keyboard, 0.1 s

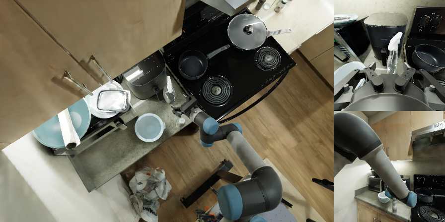R 70 1137 285, -54 58 61, 75 0 66, 85. Camera 1371, 0 98 19, 100 0 0

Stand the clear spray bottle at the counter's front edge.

> w1
